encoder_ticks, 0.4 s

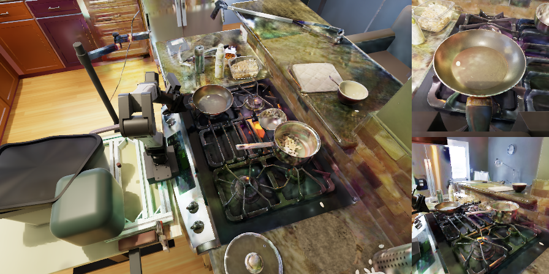R joints 79 65 34 -30 54 55, 157 198 94, 85 12 -52, 15 -99 3, 27. Camera 60 -525 865, 16 56 -81, 96 -28 0
2949,2793,2430,1708,2664,2671,27

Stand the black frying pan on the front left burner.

2953,2792,2423,1710,2686,2685,53
